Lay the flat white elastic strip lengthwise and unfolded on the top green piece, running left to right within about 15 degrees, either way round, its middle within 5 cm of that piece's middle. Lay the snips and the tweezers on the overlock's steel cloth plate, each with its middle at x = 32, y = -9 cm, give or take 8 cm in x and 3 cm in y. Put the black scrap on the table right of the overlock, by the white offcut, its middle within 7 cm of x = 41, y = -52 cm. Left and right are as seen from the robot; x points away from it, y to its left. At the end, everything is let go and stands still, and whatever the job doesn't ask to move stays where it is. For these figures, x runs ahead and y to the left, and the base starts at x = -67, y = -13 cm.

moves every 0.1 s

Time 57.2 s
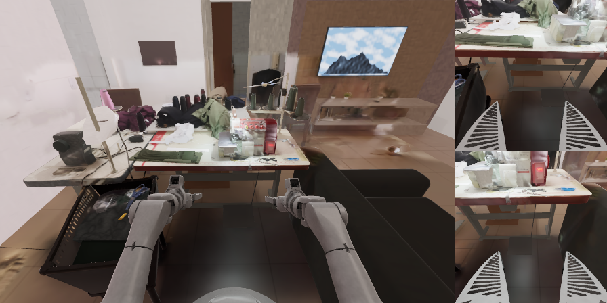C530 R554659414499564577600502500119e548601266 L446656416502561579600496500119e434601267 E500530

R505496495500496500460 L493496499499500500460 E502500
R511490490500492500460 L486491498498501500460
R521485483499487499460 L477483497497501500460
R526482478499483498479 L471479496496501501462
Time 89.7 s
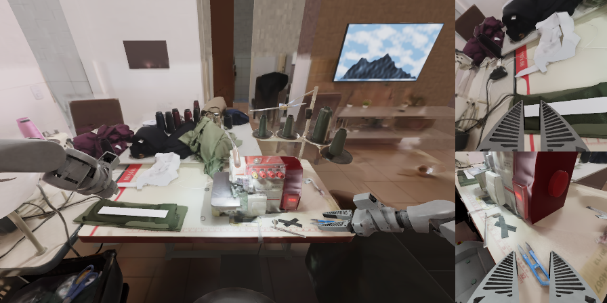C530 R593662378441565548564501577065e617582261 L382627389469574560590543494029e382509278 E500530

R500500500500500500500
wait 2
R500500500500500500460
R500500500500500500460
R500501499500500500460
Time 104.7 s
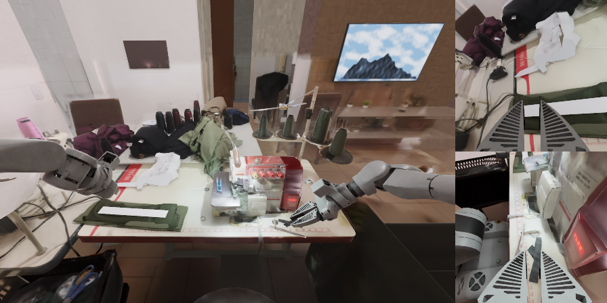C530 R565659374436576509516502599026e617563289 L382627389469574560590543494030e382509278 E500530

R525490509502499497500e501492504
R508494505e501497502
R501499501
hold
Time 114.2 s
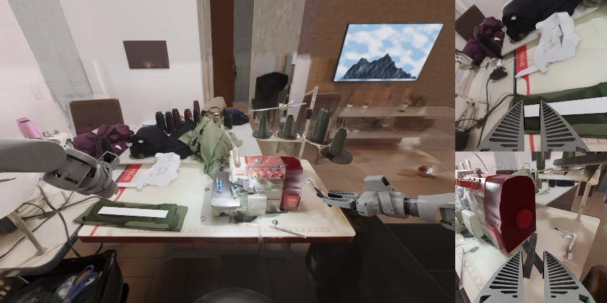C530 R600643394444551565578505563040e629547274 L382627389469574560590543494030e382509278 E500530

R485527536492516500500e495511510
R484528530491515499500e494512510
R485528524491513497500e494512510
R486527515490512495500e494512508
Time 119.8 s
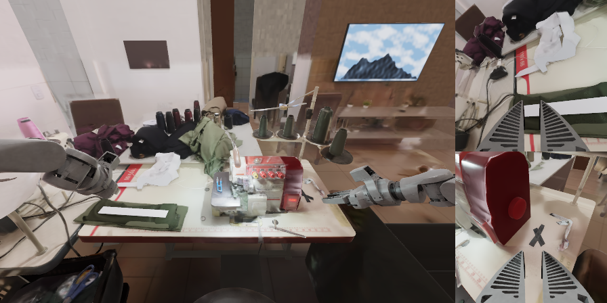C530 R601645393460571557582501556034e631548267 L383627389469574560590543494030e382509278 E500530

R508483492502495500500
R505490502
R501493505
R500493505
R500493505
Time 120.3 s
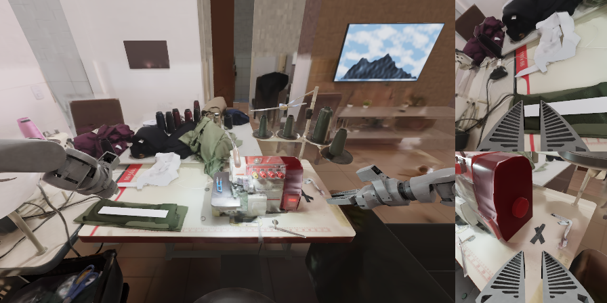C530 R603643391458571557581501559034e632547265 L383627389469574560590543494030e382509278 E500530

R499494505
R500496503
R500497502
R500498501
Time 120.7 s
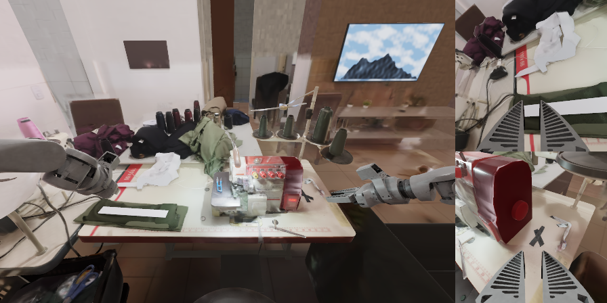C530 R603642392458571557581500559034e632547265 L383627389469574560590543494030e382509278 E500530

hold
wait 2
R493502499500498500500e500501501
R477506495501491500500e498506504
R454515485501483501500e497512507
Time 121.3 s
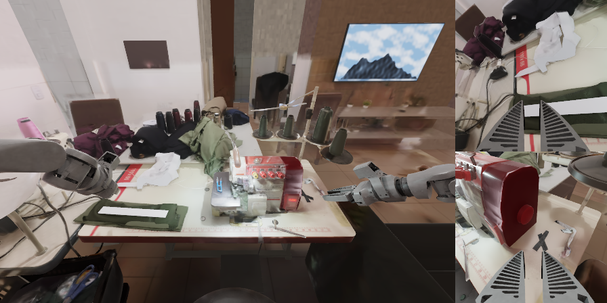C530 R597641392453569555575499566034e631548267 L383627389469574560590543494030e382509278 E500530

R438528471500477501500e495519508
R429534458500474502500e493524507
R429538446499473503500e492527503
R437536441498476504500e492526500
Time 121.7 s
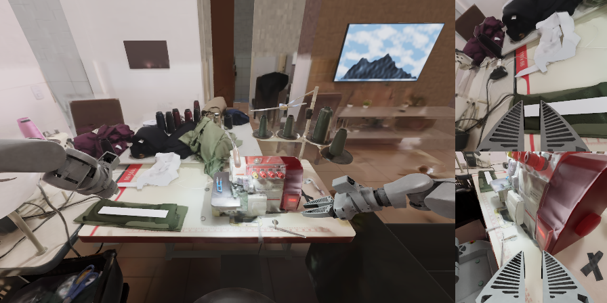C530 R570650377435566537547498588034e629556269 L383627389469574560590543494030e382509278 E500530

R451531446497481504500e493522498
R471522462498488502500e495515498
R488512482499495501500e498507498
R496507493
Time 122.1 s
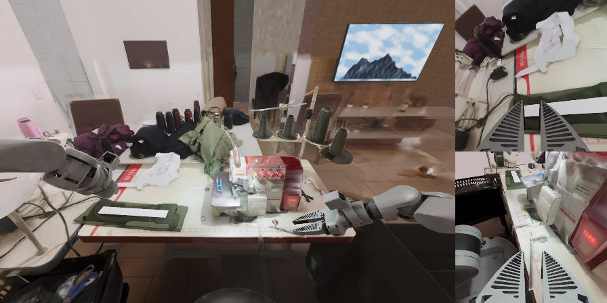C530 R560656366428565526534500594034e627561269 L383627389469574560590543494030e382509278 E500530

R499504497
R500504497
R500504496
R500504497
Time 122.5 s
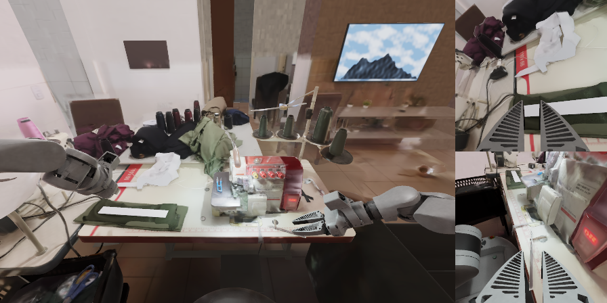C530 R560656365428565525533500594034e627561269 L383627389469574560590543494030e382509278 E500530

R499502498
R500501498
hold
hold
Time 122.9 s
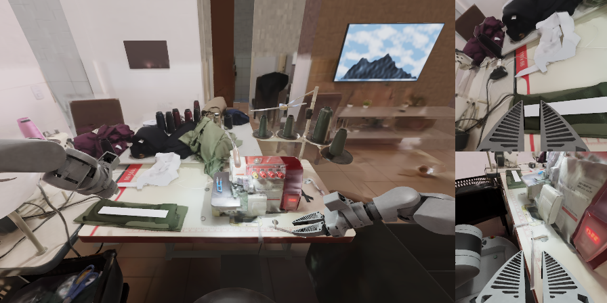C530 R560657365428565525533500594034e627562269 L383627389469574560590543494030e382509278 E500530

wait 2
R498501501500500500491
R496503501500500500491
R495504501500500500495
R496504502
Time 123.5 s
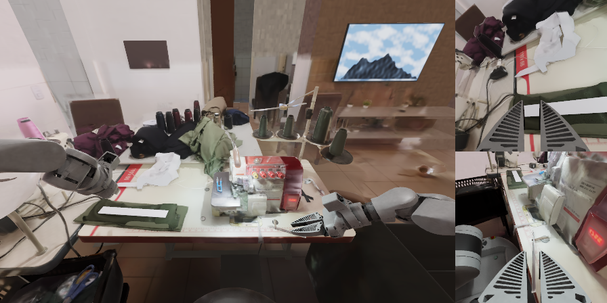C530 R559657365428565525533501594024e627562269 L383627389469574560590543494030e382509278 E500530

R496504503
R497504503
R499503502
R499504502
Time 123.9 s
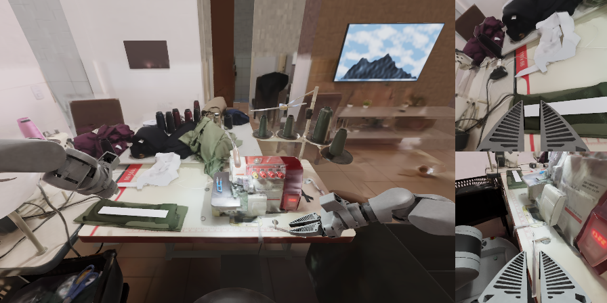C530 R557658365428565525533501594024e626563270 L383627389469574560590543494030e382509278 E500530

R497504502
R497504503
R496504503
R496505503
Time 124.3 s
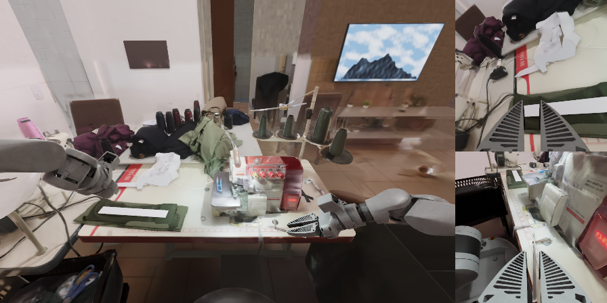C530 R555659366428565525533501594024e626564270 L383627389469574560590543494030e382509278 E500530

R497504502
R499505502
R500505502
R501505502
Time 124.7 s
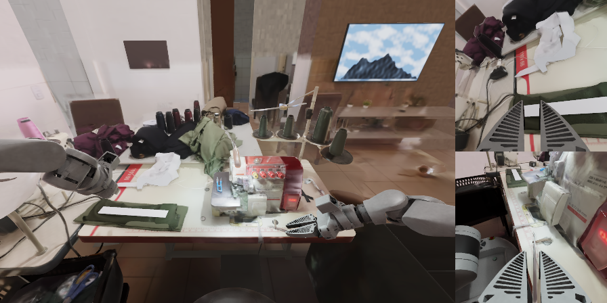C530 R555661366428565525533501594024e625564271 L383627389469574560590543494030e382509278 E500530

R501504501
R501504501
R501503502
R501503502
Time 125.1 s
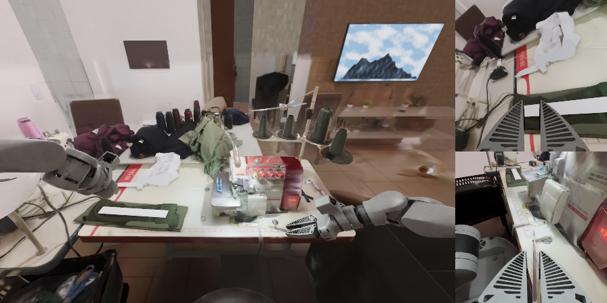C530 R555662366428565525533501594024e625565271 L383627389469574560590543494030e382509278 E500530

R500503501
R500503501
R501503502
R501503502
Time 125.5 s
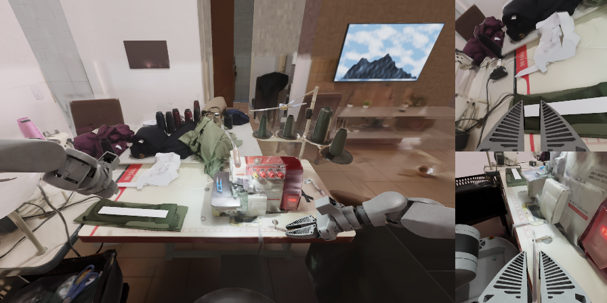C530 R555662366428565525533501594024e624565271 L383627389469574560590543494030e382509278 E500530

R500500500
hold
hold
R502501502
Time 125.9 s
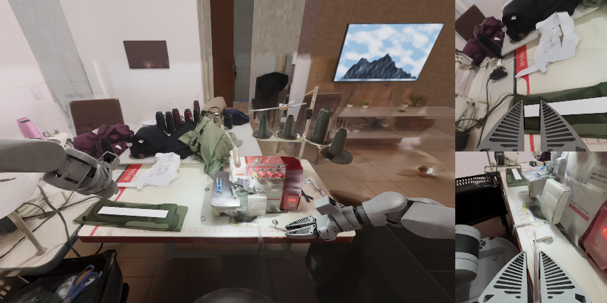C530 R555662365428565525533501594023e625565271 L383627389469574560590543494030e382509278 E500530

R501501502
R501501501500500500477
R501500501500500500477
R500500501500500500495
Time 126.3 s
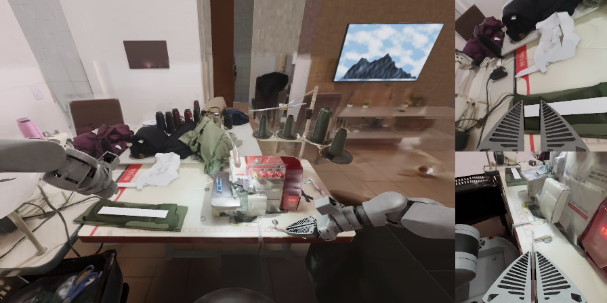C530 R555662366428565525533500594006e625565271 L383627389469574560590543494030e382509278 E500530

R499500500500500500495
R499500500500500500495
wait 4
R499499499
R499498498
R500497497
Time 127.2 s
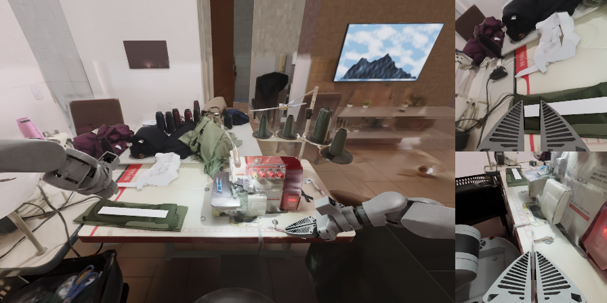C530 R554662365428565525533501594006e625565271 L383627389469574560590543494030e382509278 E500530

R500496497
R498488498
R496479500
R488466505
